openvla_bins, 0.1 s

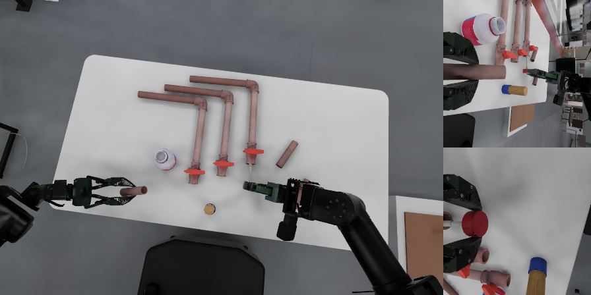R 96 131 927, -57 -5 82, -80 -19 -57, 42. L -279 138 840, 91 5 42, 4 98 -21, 25. Camera 964, 0 -21 -98

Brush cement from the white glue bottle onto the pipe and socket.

130 129 128 124 128 128 0 128 128 128 128 128 128 0
